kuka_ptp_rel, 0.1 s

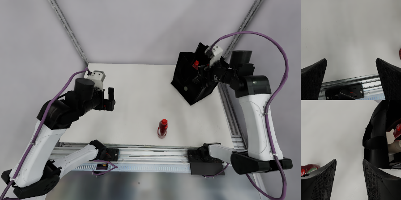R joints 5 71 92 -56 -28 -17, 302 -209 373, 69 53 -49, 61 -79 0, 50. L joints -31 53 80 -68 -17 -13, 199 235 323, 76 -13 -63, -18 -98 -1, 86. Camera -119 11 855, 51 1 -86, 2 -100 0

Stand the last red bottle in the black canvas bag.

R: PTP_REL {A1 0.49, A2 -1.89, A3 -2.42, A4 -0.18, A5 -1.05, A6 -1.01}
R: GRIP(50.5)
